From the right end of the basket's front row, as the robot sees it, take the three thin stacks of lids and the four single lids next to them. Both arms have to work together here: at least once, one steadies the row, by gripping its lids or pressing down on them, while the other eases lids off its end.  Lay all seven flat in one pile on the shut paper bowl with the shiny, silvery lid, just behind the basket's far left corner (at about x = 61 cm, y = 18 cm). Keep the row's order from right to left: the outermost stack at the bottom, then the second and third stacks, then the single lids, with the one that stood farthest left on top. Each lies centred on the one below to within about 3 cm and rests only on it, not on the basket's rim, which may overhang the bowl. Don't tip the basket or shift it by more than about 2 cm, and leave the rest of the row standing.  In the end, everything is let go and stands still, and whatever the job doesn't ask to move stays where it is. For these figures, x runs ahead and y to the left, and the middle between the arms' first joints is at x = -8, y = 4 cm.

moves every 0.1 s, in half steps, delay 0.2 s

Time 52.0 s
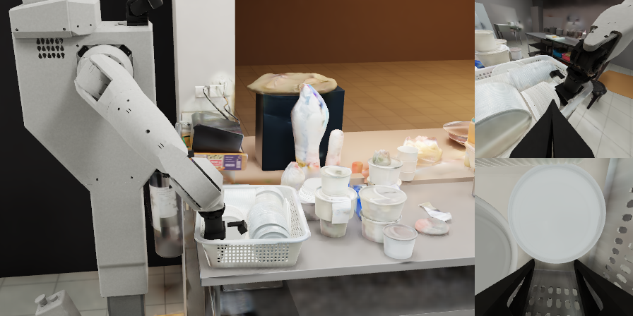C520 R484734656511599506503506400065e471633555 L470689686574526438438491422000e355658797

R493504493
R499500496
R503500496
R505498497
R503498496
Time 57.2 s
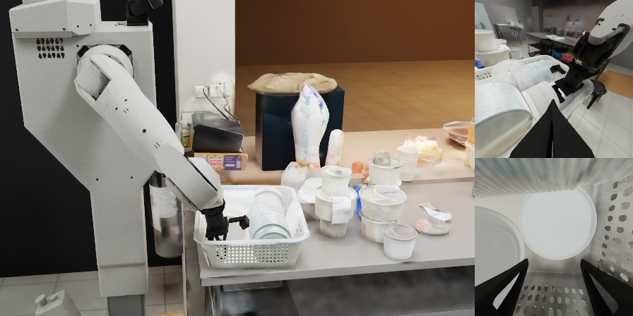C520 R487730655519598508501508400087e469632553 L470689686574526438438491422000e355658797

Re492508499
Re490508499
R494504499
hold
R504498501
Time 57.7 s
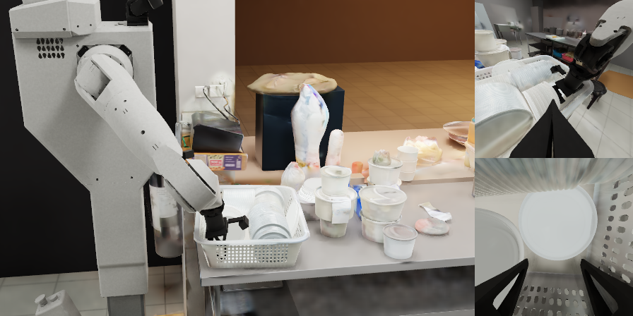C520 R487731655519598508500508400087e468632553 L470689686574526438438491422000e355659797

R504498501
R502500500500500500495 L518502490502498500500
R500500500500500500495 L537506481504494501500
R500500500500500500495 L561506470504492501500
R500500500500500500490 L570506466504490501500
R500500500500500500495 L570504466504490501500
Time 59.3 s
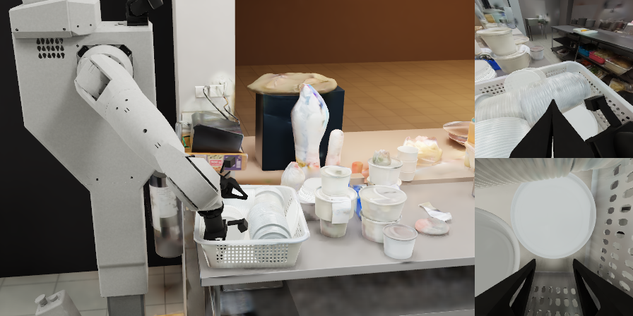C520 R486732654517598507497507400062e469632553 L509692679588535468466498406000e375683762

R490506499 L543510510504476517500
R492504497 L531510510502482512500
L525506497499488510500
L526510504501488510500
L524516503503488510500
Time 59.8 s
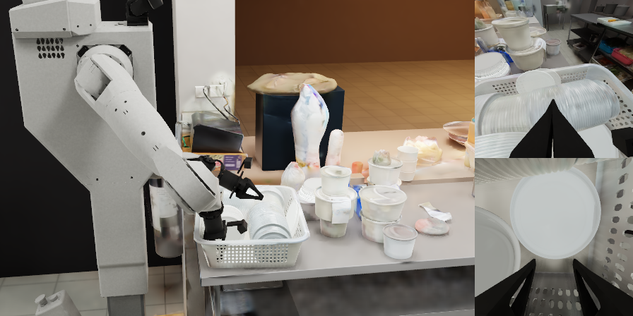C520 R485733655516598507496508400062e468634553 L521694682589544486484499401000e381688746

L520508501501490508500
L514506498
L512510500e515500506
L510514501e514500514
L511514508
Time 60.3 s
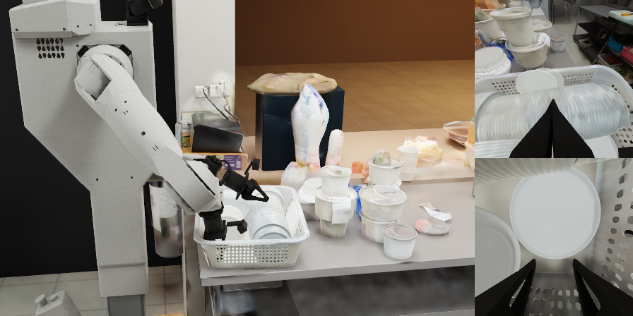C520 R485733655516598507496508400062e468634553 L525696682586550492491499400000e385689739

L512512504
L508510501
L504504501
hold
hold
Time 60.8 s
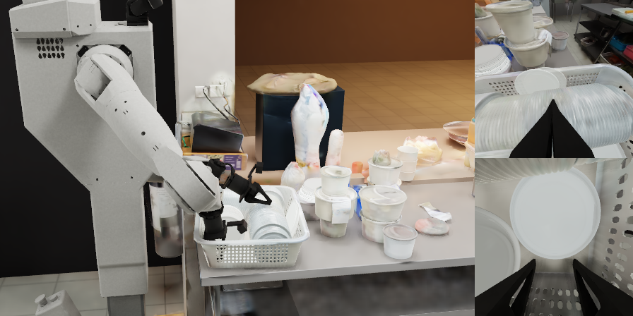C520 R485733655516598507496508400062e468634553 L527699683586550493492500400000e387689740

hold
L495502489499506496500
L491504479499510494500
L487508476501512492500
L487508478501512492500
L493504491503506496500
L500508502
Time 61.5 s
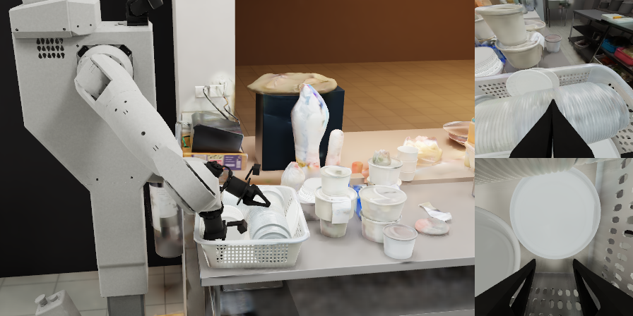C520 R485733655516598507496508400062e468634553 L526699678588546486485498401000e387689743

L502512502
L497516504
L495520503
L495516503
L493518503
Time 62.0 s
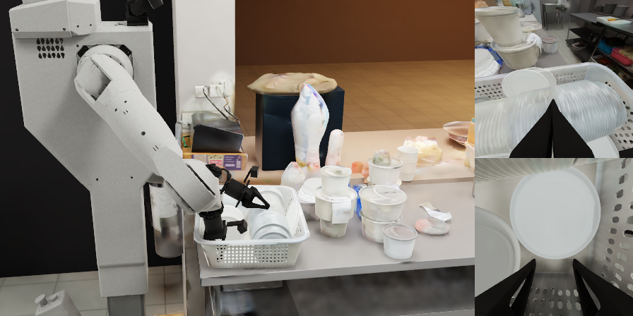C520 R485733655516598507496508400062e468634553 L525700677589544484483498401000e387688745

L489524505
L487526504
L485530504
L487528506
L489528505503502505500
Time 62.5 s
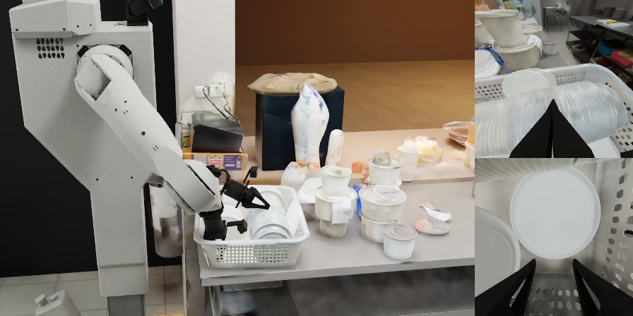C520 R485733655516598507496508400062e468634553 L525700677590542484484498401000e386688745

L489528505503502507500
L489528507503500507500
L489528507505500507500
L489528505505500507500
L489528505503500507500
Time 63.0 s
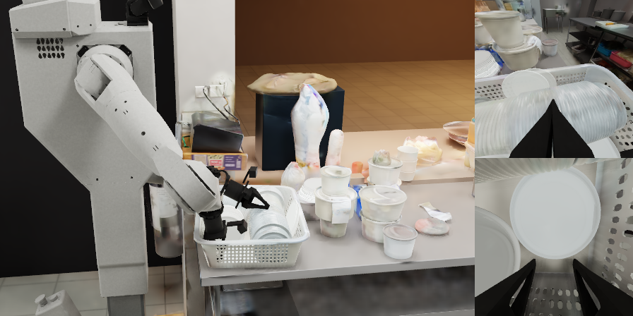C520 R485733655516598507496508400062e468634553 L525700677590541484483498401000e386688745

L489528507503500507500
L491526505503500507500
R500504500498498500500 L487530504503500507500
R502506502498496500500 L483534506503500507500
R504504501498496500500 L481536507503500507500
R506504503498496498500 L479538507505500507500
R510502501 L481538507505502509500
R512502502500500498500 L483538508505502509500
R512500502501500496500e492506499 L485538508505500511500
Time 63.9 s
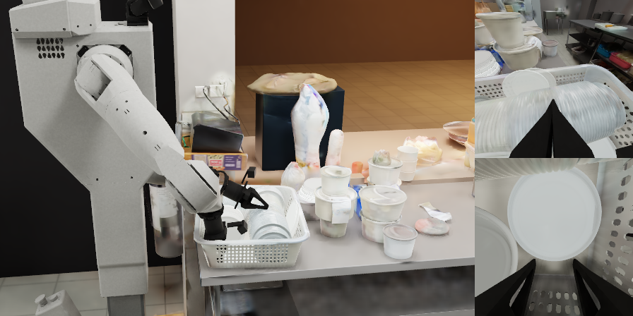C520 R485734654517598506499506400062e469633554 L524700677591539484484498401000e385688745

R512500502e492508499 L485538508505500511500
R508500501 L485538508505500511500
L485538506505500511500
L485538506505500509500
L485538508505500511500
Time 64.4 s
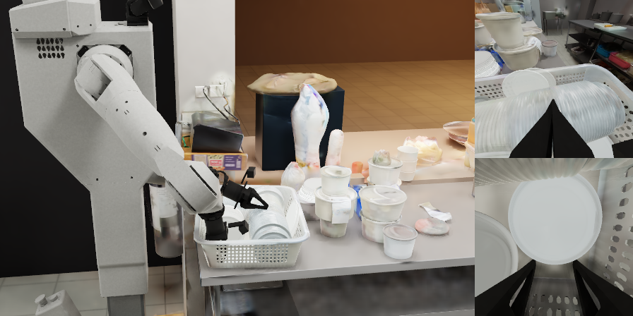C520 R486735655518598506499506400062e469634554 L524700677591539483483498401000e385688746

L485538508505500511500
L485538508505500511500
L485538508505500511500
L485538506505500511500
R502500498 L485538508505500511500
R506500499500500498500 L485538508505500511500
R504498501 L485538508505500511500
R506494501 L485538506505500511500
R506490501 L485538506505500511500
R506486501502502498500 L485538508505500511500
R506482503e485502490 L485538508505500511500
R504482503506502499500e478504485 L485538508505500511500
R504488503e480506487 L485538506505500509500
R502496500 L485538506505500511500
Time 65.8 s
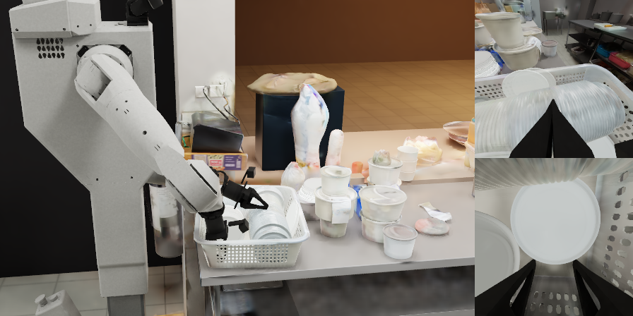C520 R487733655518598507499507400062e469633554 L524700677591539483483498401000e385688746

L485538506505500511500
L485538506505500509500
R497496504 L485538506505500509500
R499496504 L485538506505500511500
L485536506505500511500
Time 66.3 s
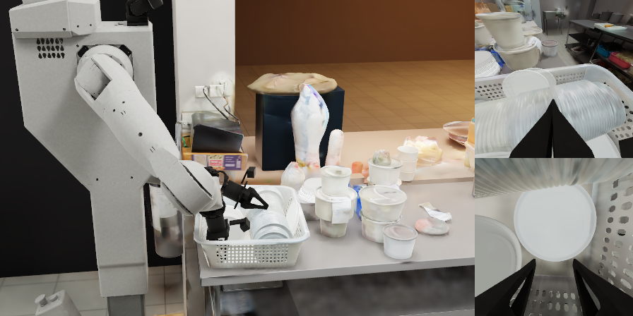C520 R488732655519598508498509400062e466634552 L524700677591539484483498401000e385688746

L485538506505500509500
L485538506505500509500
L485538506505500511500
R492500499500500502495 L485536506505500511500
R486500498499500504495 L485538506505500509500
R484500500497500506500 L485538506505500511500
R488500498e514490504 L485538506505500511500
R502496502500500502495e510494503 L485538506505500509500
R505496509502500500495 L485538506505500509500
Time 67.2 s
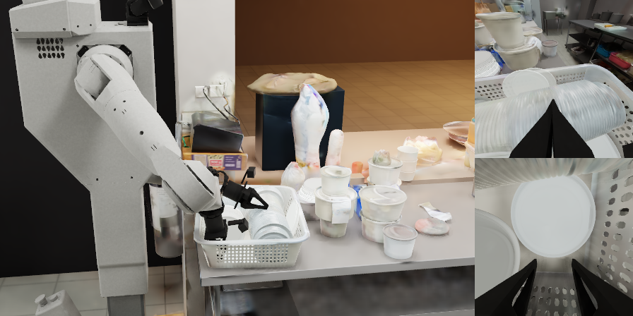C520 R485732653516598507498507400058e467633552 L524700677591539484483498401000e385688746

R493502503498498502490 L485536506505500511500
R492504503498498502490 L485538506505500511500
R499500506500500502490 L485538506505500511500
R509494507502500498490 L485538506505500511500
R504498503500500500490 L485538506505500511500
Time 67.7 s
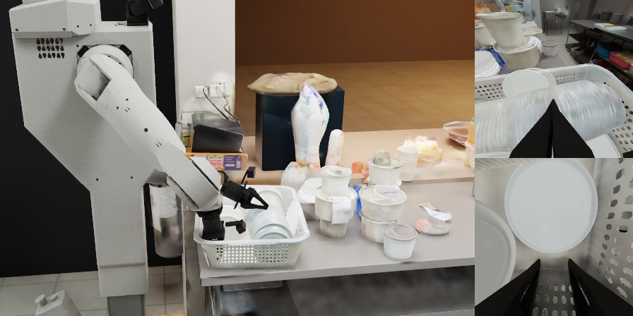C520 R484733654515599506499506400045e470631553 L524700677591539484483498401000e385688746

R500500500500500500490 L485538506505500511500
R500500500500500500490 L485538506505500509500
R500500500500500500492 L485538506505500509500
L485538506505500511500
L485538506505500511500
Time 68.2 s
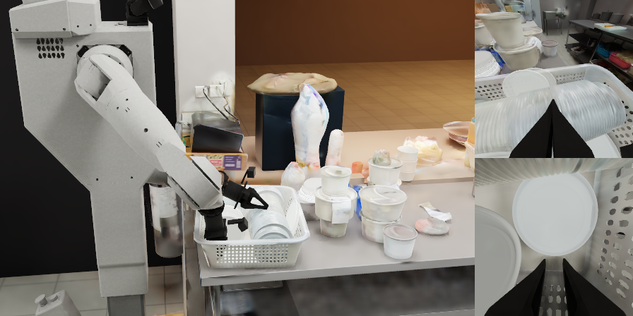C520 R485732655516599507499507400027e470631554 L524700677591539484483498401000e385688746

L485538506505500511500
R500506500 L485536506505500509500
R500510500498502500500 L483538506505500511500
R500512502 L485538506505500511500
R498512502 L485538506505500511500
R500510502 L485538506505500511500
R500510500500502498500 L485538506505500511500
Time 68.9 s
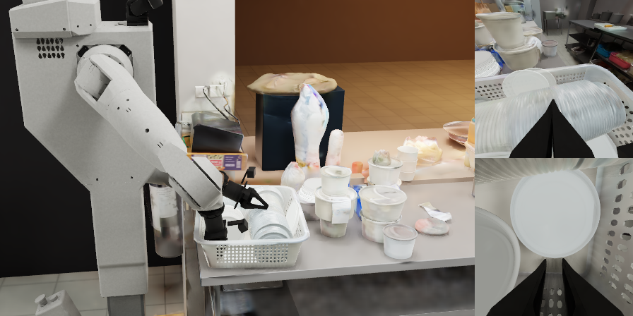C520 R485733655516599506498506400026e471632555 L524700677591539484483498401000e385688746

R500506500 L485538506505500509500
R500504498 L485538506505500509500
L485538506505500511500
L485536506505500511500
L485536506505500511500
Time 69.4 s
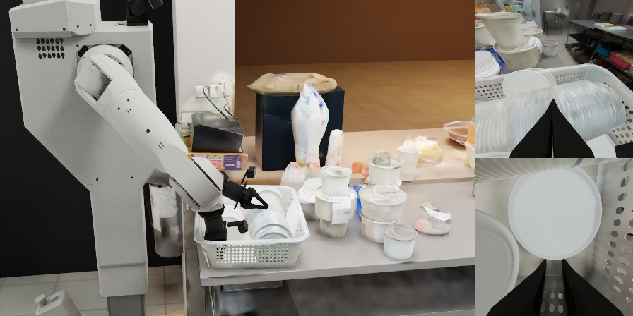C520 R486734655516598506497507400026e471632555 L524700677591539484483498401000e384688746

L485538506505500511500
L485538506505500509500
L485538506505500509500
R500502500 L483538508505500511500
R502504500 L479540507505500511500
R504504501498500498500 L477542507505500511500
R506502499e494508501 L477544509505500509500
R508500501499502496500e494508499 L479544507505500509500
R504502499 L481544507507500511500
R508500501e496504499 L481544507507500511500
R506500499e492504497 L481544507507500511500
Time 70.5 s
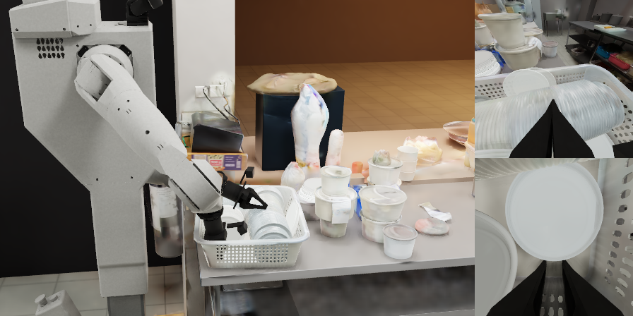C520 R485735655518598505496506400026e470633555 L524700677591538484483497401000e384688746

L481544507507500511500
R505500497 L481544507506500513500
R504500499 L481544507506500513500
R504500499 L481544507507500511500
Re492504497 L483544508507500511500
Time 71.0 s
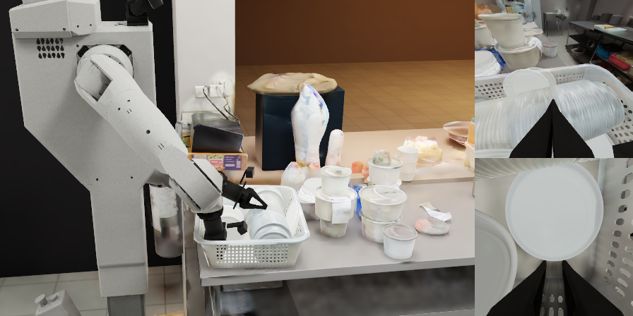C520 R485735655518598505497506400026e471633555 L524700677591538484483497401000e384688746

Re492504497 L483544508507500511500
L483544508507500511500
R504500499 L481544507507500511500
R504498499500502498500 L483544508507500511500
R504498499 L483544508507500511500
R504498499 L483544508507500511500
R504496499500502498500 L483544508507500511500
R504496499 L483544508507500511500
R506496501 L483544508507500511500
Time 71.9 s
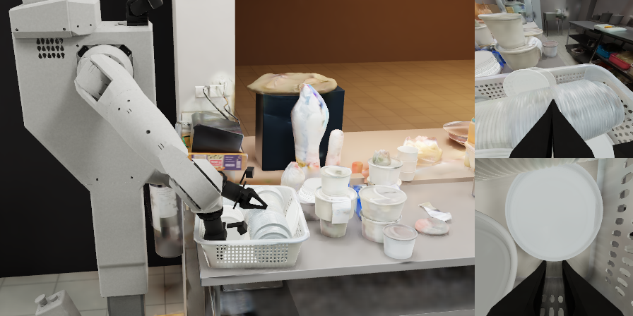C520 R485735655518598505496506400026e471633556 L523700677591538484484498401000e384688746

R504496501 L483544508507500511500
R504498501 L483544508507500511500
R504498501 L483544508507500511500
R502498502 L483544508507500511500
R502498500 L483544508507500511500
R504498501 L483544508507500511500
R504498501 L483544508507500511500
L483544508507500511500
L483544508507500511500
R502494500 L483544508507500511500
R502490500500504500500 L483544508507500511500
R502488502 L483544508507500511500
R504488503502504500500 L483544508506500513500
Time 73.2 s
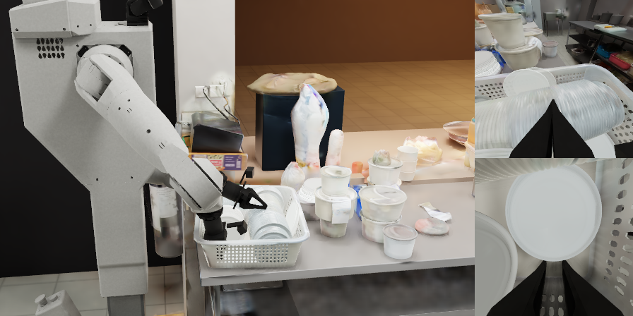C520 R486735655518598505495506400026e471633556 L523700677591538484484498401000e384688746

R504490503 L483544508506500513500
R500490502502504498500 L481544507505500511500
R500488500502506498500 L483544508505500511500
R500490498500506500500 L483544508507500511500
R498490498500506502500 L483544508507502511500
